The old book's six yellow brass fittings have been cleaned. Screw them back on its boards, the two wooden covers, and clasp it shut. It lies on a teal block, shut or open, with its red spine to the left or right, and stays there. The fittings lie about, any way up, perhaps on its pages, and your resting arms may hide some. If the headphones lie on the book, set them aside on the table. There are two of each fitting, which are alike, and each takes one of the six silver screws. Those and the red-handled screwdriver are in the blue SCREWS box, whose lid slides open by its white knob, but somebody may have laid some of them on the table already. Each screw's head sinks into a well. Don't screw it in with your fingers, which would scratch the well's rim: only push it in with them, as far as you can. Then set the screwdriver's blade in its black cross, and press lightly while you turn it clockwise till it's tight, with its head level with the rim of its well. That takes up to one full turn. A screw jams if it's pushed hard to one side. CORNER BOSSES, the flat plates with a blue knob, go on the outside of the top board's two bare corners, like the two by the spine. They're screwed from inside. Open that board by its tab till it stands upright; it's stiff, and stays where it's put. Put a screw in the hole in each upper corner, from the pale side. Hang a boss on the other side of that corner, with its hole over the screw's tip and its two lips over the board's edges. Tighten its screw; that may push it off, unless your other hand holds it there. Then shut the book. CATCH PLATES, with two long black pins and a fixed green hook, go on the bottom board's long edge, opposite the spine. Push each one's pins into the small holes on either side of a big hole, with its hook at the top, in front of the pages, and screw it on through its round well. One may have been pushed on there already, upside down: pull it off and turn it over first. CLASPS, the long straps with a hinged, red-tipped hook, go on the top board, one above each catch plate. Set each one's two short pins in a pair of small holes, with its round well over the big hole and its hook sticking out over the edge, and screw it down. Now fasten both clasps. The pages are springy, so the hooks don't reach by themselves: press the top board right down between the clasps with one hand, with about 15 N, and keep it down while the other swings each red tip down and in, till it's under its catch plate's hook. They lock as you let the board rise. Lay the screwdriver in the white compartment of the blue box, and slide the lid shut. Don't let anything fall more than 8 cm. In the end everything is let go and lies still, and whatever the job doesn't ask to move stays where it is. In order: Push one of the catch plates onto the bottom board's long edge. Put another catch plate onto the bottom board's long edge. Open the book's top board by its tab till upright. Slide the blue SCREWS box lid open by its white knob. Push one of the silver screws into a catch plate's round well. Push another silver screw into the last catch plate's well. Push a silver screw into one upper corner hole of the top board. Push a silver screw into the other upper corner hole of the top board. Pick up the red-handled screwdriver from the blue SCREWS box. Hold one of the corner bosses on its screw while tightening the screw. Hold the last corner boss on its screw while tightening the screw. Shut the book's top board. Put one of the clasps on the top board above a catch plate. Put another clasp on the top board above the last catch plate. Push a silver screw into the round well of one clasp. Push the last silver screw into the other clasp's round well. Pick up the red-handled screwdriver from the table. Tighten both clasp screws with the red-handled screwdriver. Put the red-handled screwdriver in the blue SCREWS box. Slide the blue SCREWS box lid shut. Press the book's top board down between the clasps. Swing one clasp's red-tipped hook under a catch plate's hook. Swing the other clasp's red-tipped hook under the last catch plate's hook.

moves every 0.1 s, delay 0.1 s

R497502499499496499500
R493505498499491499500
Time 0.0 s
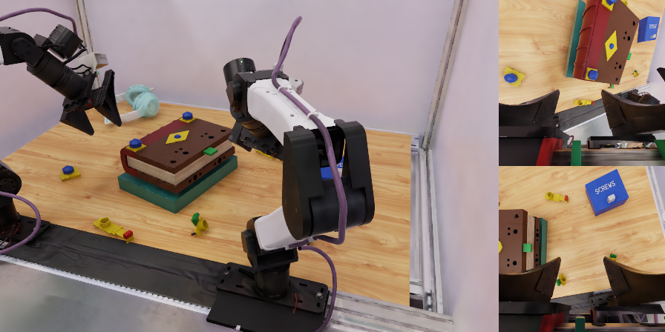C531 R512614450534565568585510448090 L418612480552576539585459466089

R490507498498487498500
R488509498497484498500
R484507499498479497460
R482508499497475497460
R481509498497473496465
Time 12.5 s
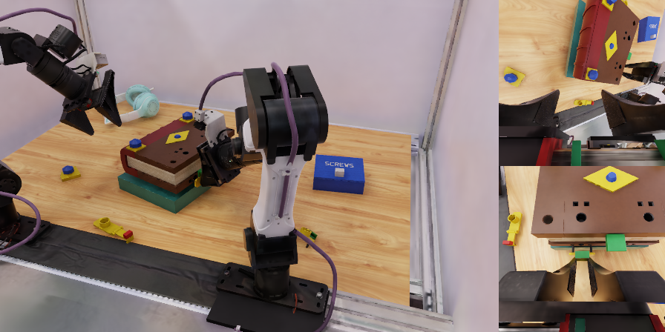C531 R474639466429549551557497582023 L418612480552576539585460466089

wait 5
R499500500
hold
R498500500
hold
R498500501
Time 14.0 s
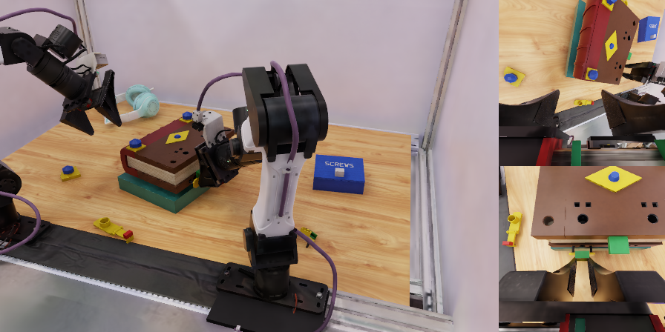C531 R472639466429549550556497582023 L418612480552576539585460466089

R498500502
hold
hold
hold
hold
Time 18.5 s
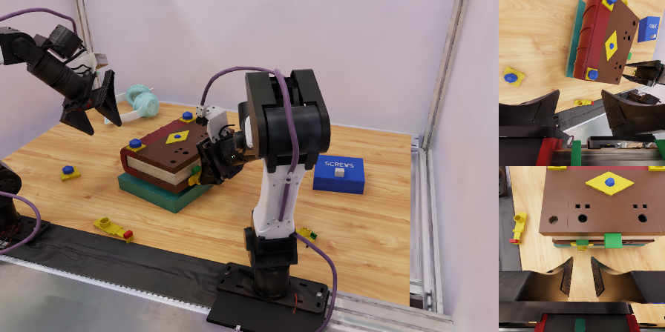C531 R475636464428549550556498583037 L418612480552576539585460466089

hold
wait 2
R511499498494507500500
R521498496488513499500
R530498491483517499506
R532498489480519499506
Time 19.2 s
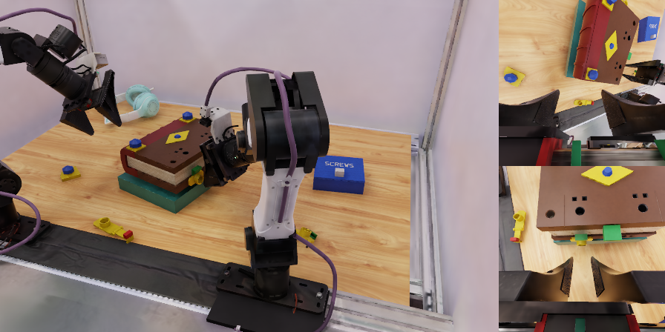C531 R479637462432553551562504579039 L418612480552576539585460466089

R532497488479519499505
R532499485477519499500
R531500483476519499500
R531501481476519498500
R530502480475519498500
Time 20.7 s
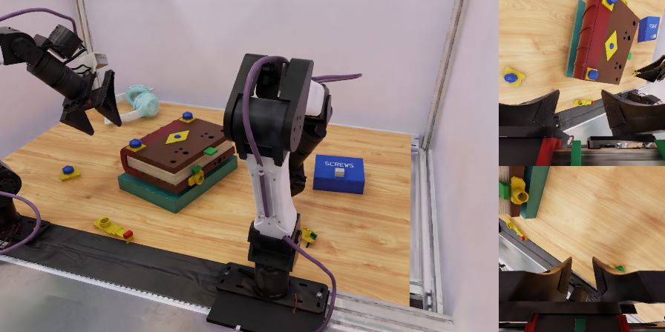C531 R511639444460586530591539510043 L418612480552576539585460466089

R526501480475517498500
R526501481475517498500
R526500482474517498500
R525500482474518497500
R524500483474517497500
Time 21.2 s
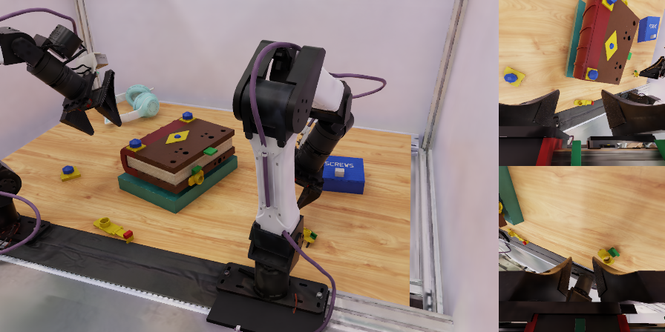C531 R520640439464592515590538481043 L418612480552576539585460466089

R523500483474518497500
R524500484473518498500
R523501486473518498500
R522501487473518498500
R521500488473517498500
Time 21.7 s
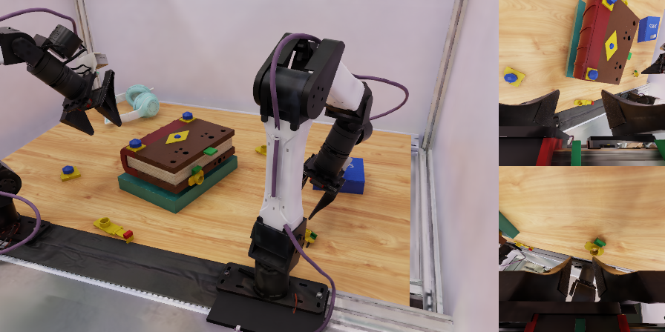C531 R529642436466594498584530454043 L418612480552576539585460466089

R521499489473517497500
R521499491472517497500
R519500492472518498500
R517500493472517498500
R515499494474516499500
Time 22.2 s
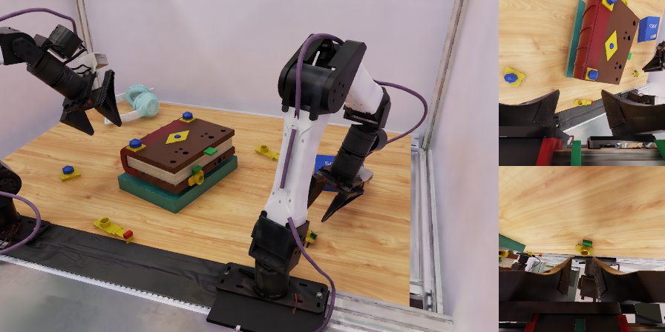C531 R537645437464592483572515432043 L418612480552576539585460466089

R512496493477513499500
R504495491482508499500
R497495487487505500500
R492495486490502500500
R490497486491500501500
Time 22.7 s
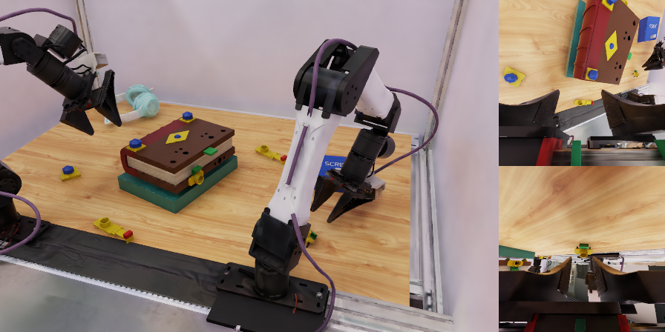C531 R540646438462589475563505422043 L418612480552576539585460466089

R489498485492500501500
R491497488494499500500
R495496490495499499500
R497494493495499498500
R499493494496499498500
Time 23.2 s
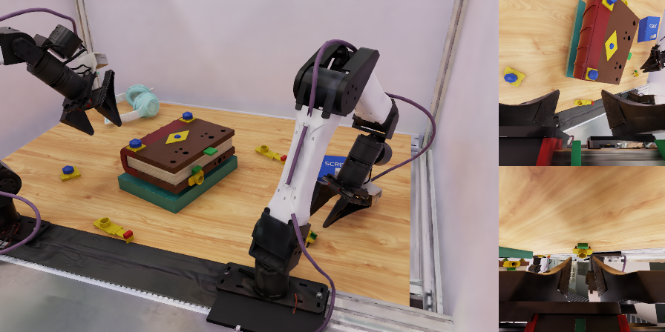C531 R538648435460587472562503422043 L418612480552576539585460466089

R499493494496499498500
R499493494495499498500
R498493494496500498500
R498494494496500499500
R497495495496499500500
R497497496497499501500
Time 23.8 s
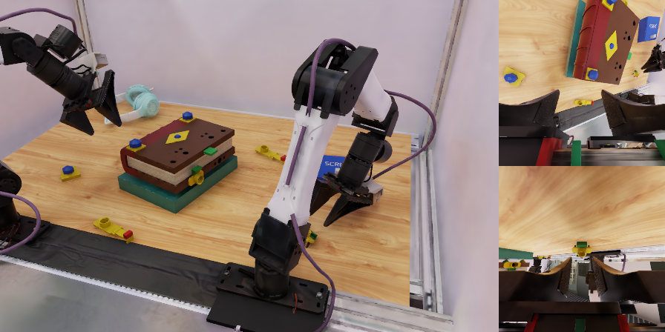C531 R538646435461588471561501421043 L418612480552576539585460466089

R498499498
hold
hold
hold
R501502501
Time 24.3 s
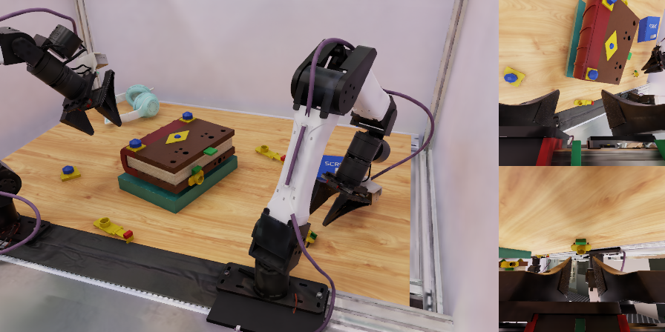C531 R537645434461587469562499422043 L418612480552576539585460466089

R501502501
R501502501
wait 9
R495504498501500499500
R491508496501500498500
R488510493501499497500
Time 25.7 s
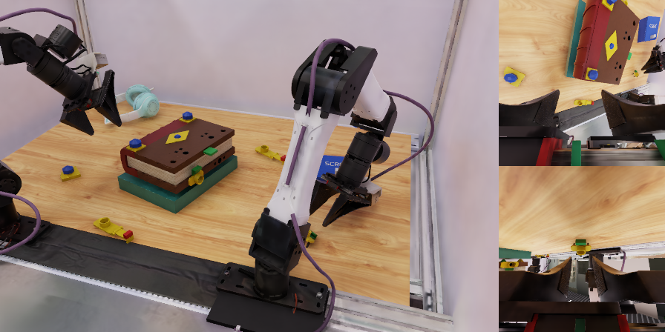C531 R537647433461586468562499422043 L418612480552576539585460466089

R489507494
R492505497502500497500
R495503498503501497500
R494504496503501497500
R493504495502501498500
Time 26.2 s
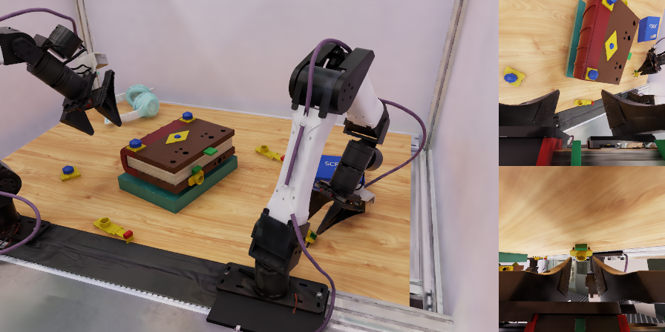C531 R533650431461586467563499423043 L418612480552576539585460466089

R493504496502501498500
R493504497502500498500
R494503498502500498500
R495500499502500498500
R497499500503501498500
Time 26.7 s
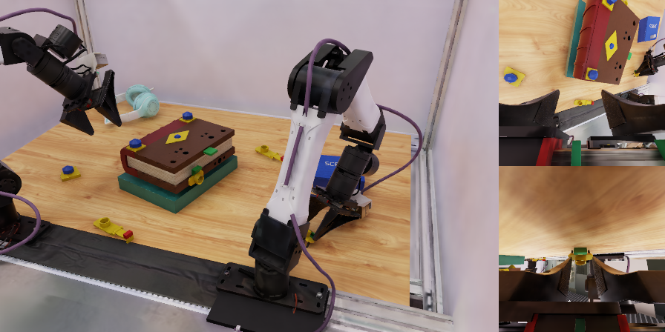C531 R532652430462586467564499423043 L418612480552576539585460466089

R497498500502501498500
R497497499502501498500
R497497499
R497497499
R498499500
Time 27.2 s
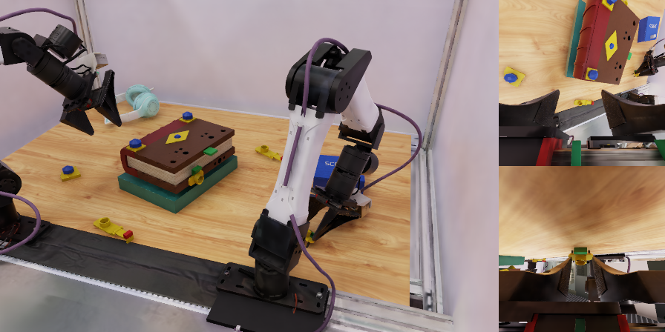C531 R532651429463587469563499423043 L418612480552576539585460466089

hold
hold
hold
hold
R499500500500500501460
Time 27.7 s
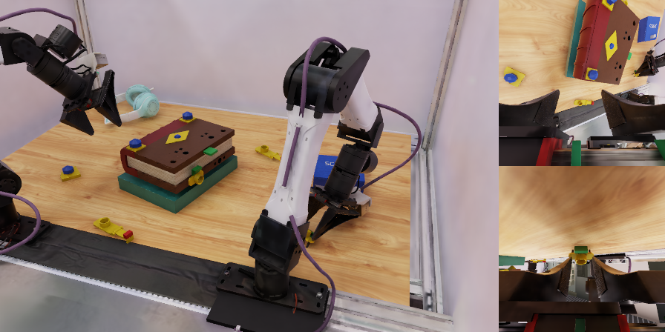C531 R531651429464588469563499423043 L418612480552576539585460466089

R499500500500500501460
R499500500500500501470
R500500500500500500478
R500500500500500500478
R500500499499500500478
R501487501
R502474503500500500490
R500474507506495499490
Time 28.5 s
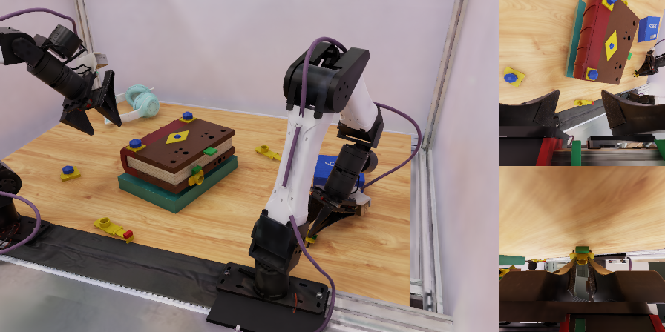C531 R531651429463588469563499422023 L418612480552576539585460466089

R498477511513490498490
R495482514518486498490
R494486516520484498490
R494491517521483498490
R496494519522483498490
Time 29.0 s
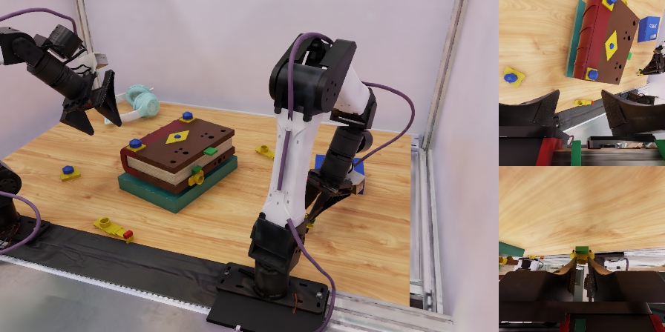C531 R529643434470593481573509432023 L418612480552576539585460466089

R497495521523482497490
R498495523524482497490
R498496524524482496490
R498496525525482496490
R499497526525482496490
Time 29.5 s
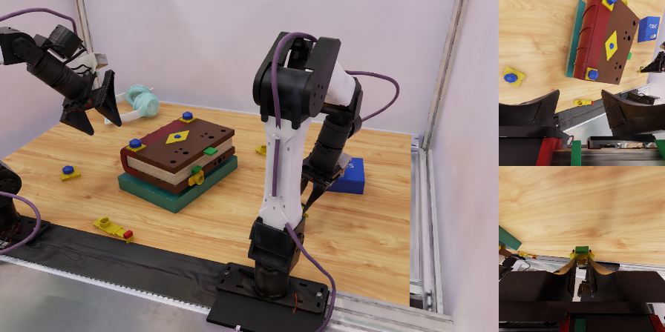C531 R527642440475597499585521451023 L418612480552576539585460466089

R499497527525482496490
R499497529526482496490
R499497529526482496490
R499497530527482495490
R499497531527482495490
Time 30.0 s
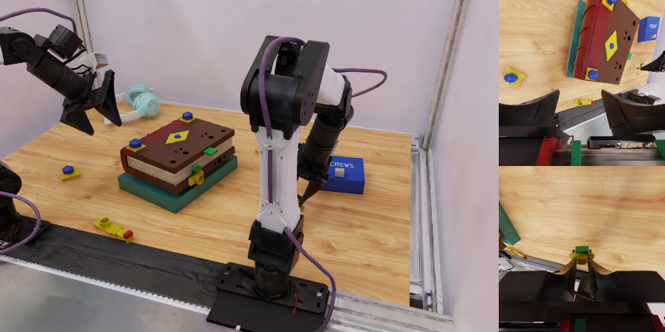C531 R525641445477596516592527471023 L418612480552576539585460466089

R499497532528481495490
R499497533528481495490
R499497534529481495490
R498496535529481494490
R498495536530481494490
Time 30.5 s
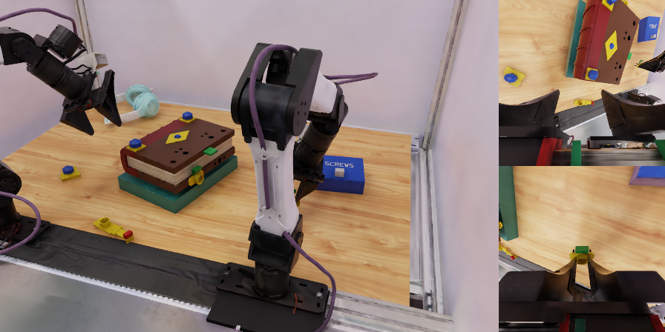C531 R523642452474589537596528498023 L418612480552576539585460466089

R498495537530481494490
R499494537531481494490
R499494537531481494490
R500495537531481494490
R502496537531482494490
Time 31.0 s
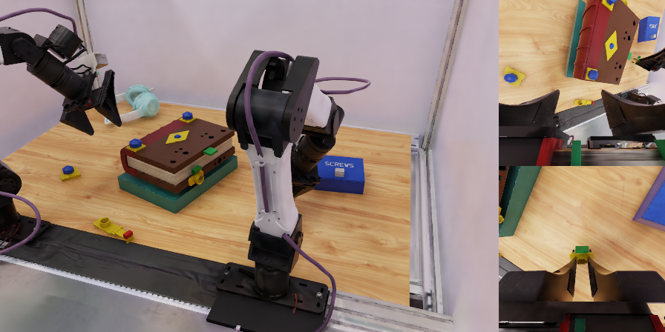C531 R521645458469579553595523522023 L418612480552576539585460466089

R502496537531482493490
R501496537531482493490
R502494531525486494490
R503492530524487495490
R503491528523488495490
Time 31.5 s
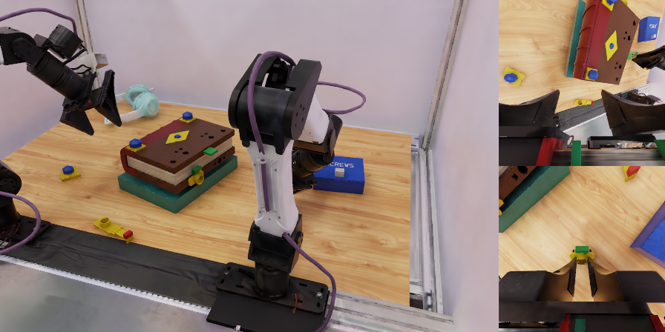C531 R519647464462568563590513541023 L418612480552576539585460466089

R502493526522488495490
R503494522519490496490
R504494519516493496490
R504496517513495497490
R504499514511497498490
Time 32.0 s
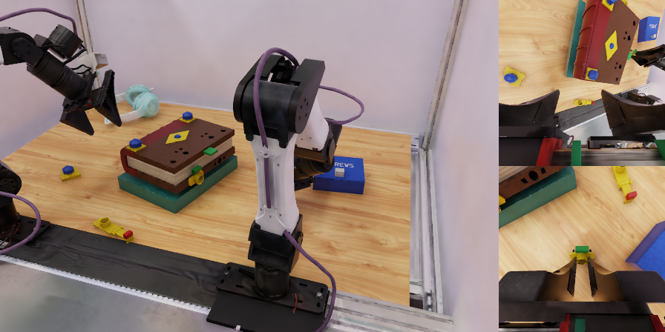C531 R518648469457559568586505551023 L418612480552576539585460466089

R503500513509497498490
R504497512509498498490
R504493512509498498490
R504492511508498498490
R503493510507498498490
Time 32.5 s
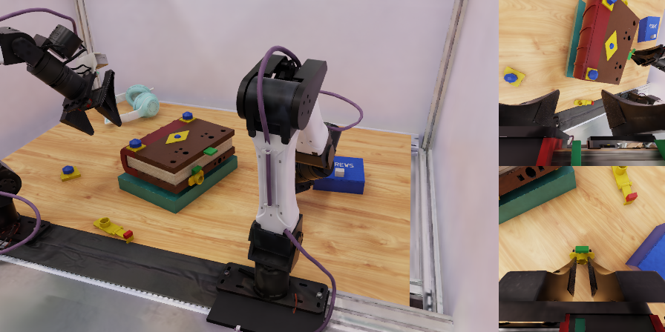C531 R518650470457558569586503551023 L418612480552576539585460466089

R503493509507498499490
R503494508506498499490
R503496506504499499490
R503497504
R503498502
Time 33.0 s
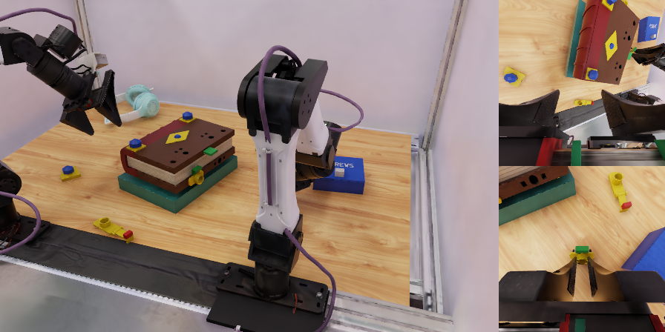C531 R518648472456554571585499553023 L418612480552576539585460466089

R502499501
hold
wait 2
R502502501
R503505501501500499490
R504506501
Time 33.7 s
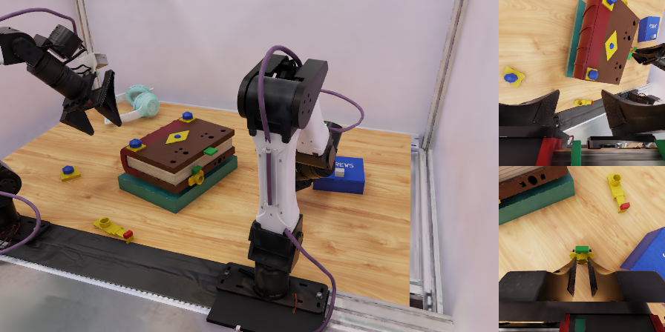C531 R519649472456554572585499553023 L418612480552576539585460466089

R502507501
R498507500
R496508499500499501490
R495507497
R495505497
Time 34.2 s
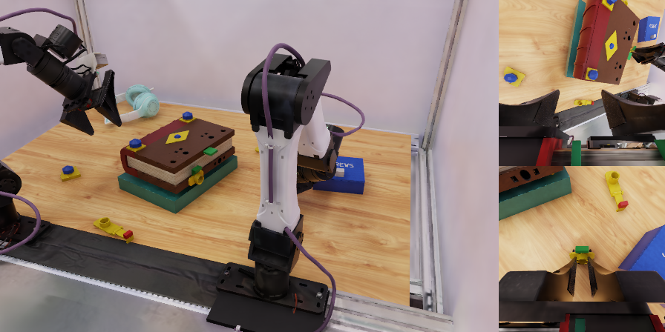C531 R520650473457554573585497553023 L418612480552576539585460466089

R496504496
R496504496
R496504496
R496504496
R496504496
R497504497
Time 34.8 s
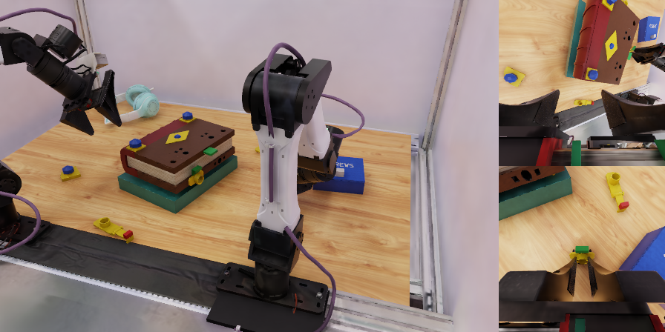C531 R519650473456553573585497553023 L418612480552576539585460466089

R498504497
R499504497
R499503497
R499503497
R500503497
R500503497
R500503497
R500503497
R499503497
R500503497
R500503497
R500503498
R500502498
R500502498
R500502498
R500502498
R500502498499501500514
R500502498499501500514
R499502498499501500513
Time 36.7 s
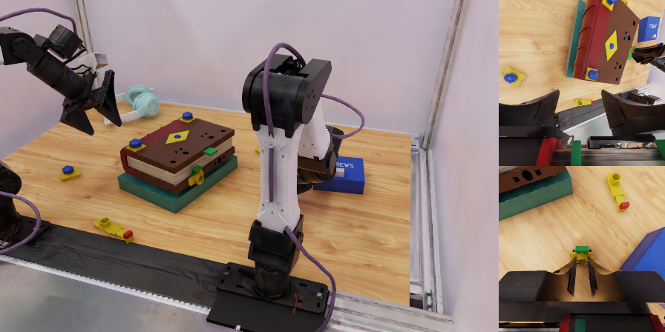C531 R519651472456554572585499553028 L418612480552576539585460466089

R502495506503500498500
R503495506502500498500
R503495506502500498500
R503495506502500498500
R509485506504501497500
R515475505505501496500
R516469501505501496500
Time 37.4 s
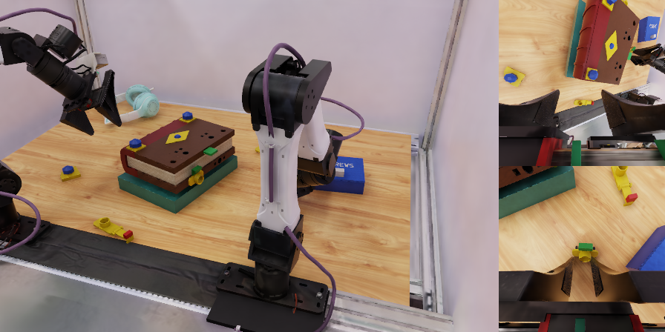C531 R518652470455556570585502553035 L418612480552576539585460466089

R517465501507500495500
R515459507503498490508
R511456512498496486508
R508458515492496484506
R505465512487497483500
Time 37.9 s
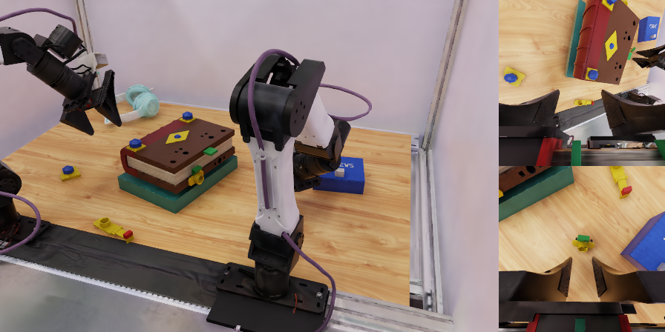C531 R521645467459563566586503551042 L418612480552576539585460466089

R502481507490498488500
R504491506496499492500
R504499507501500495500
R504498512505499497500
R503496516508499497500
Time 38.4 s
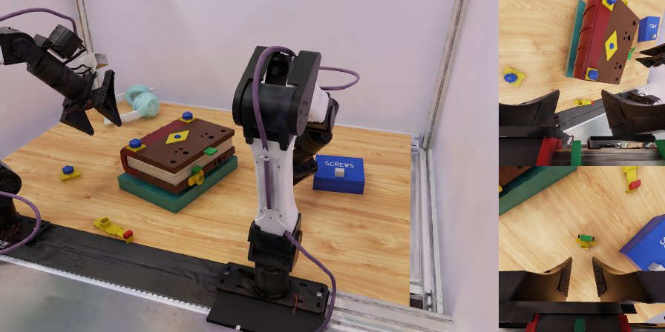C531 R520643465464577553585504552042 L418612480552576539585460466089

R501497517509498498500
R501494519510498497500
R503490521511498497500
R504487523511499497500
R504487522511499497500
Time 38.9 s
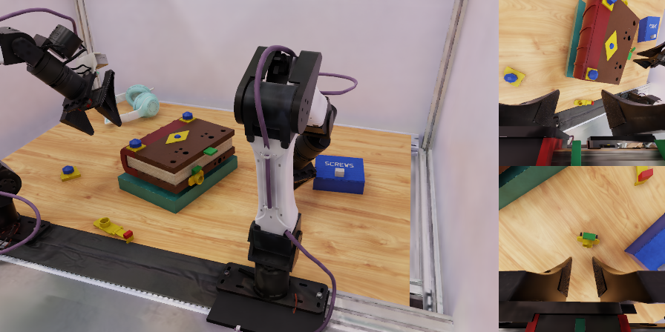C531 R520645464463578551585505553042 L418612480552576539585460466089

R504487522511499497500
R504487521511499497500
R504487519510499498500
R504489516508499498500
R502490512507499499500
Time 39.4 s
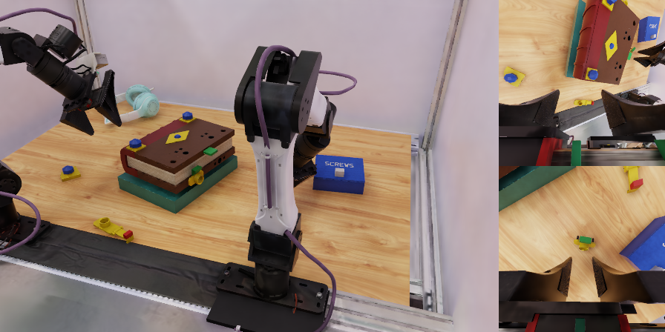C531 R520644467465576555585501553042 L418612480552576539585460466089

R501491509505499500500
R500493507504499500500
R499494504
R499495503
R499495502
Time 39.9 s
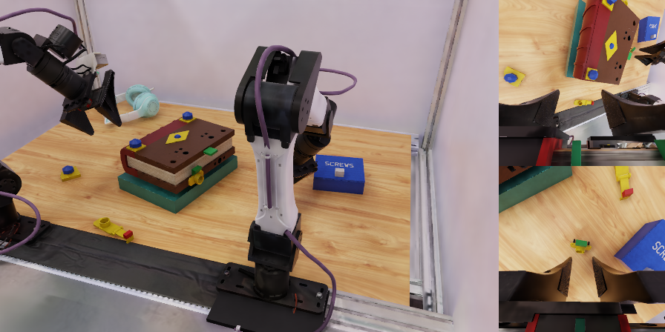C531 R521643469465574557585498553042 L418612480552576539585460466089

R500496501
R500497501
hold
hold
R500501498
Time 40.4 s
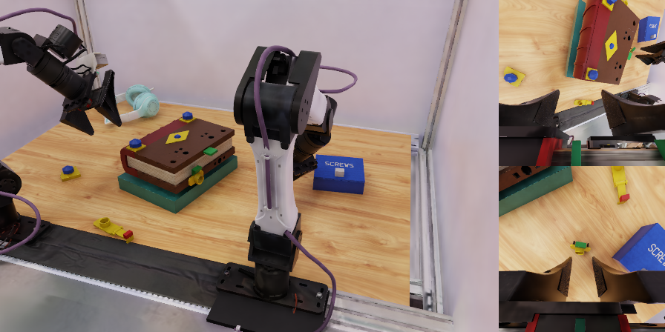C531 R521642470465573559584498554042 L418612480552576539585460466089

R500501498
R500501498
R500501498
R500501498
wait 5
R500500499502505500500
R500500499504511501500
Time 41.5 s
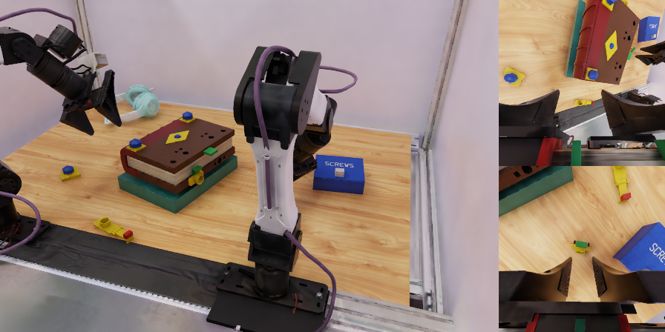C531 R521642470464573558584498554042 L418612480552576539585460466089

R499503497505514502500
R498509496504516502500
R499511498502514502500
R502510500501511501500
R504506502501508500500
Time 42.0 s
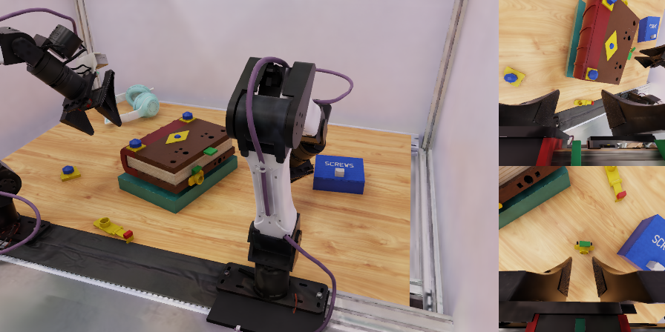C531 R519642468470569566591499543042 L418612480552576539585460466089

R505506502500506499500
R504507500500504499500
R503508499499503499500
R502507498
R502504499
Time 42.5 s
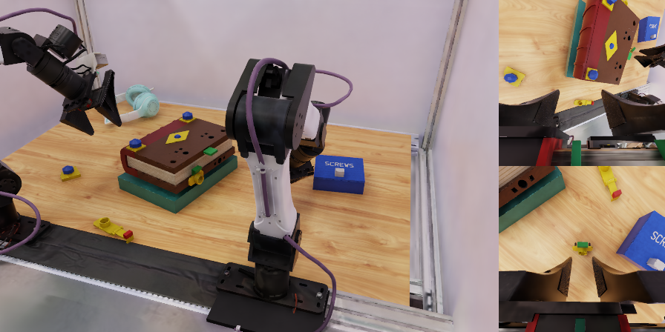C531 R519642469472568568592499539042 L418612480552576539585460466089

R501503500
R500503499
R499503499
R499503499
R499502499
